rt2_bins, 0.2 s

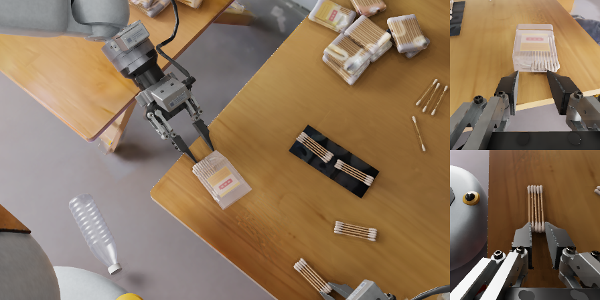R 352 -283 9, 10 74 -67, 99 -13 0, 18. L 408 26 8, -17 -86 -49, -98 19 0, 36. Camera 126 -257 974, 30 24 -92, 63 -77 0

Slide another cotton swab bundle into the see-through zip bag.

0 129 128 131 128 128 128 234 128 128 128 128 128 128 161
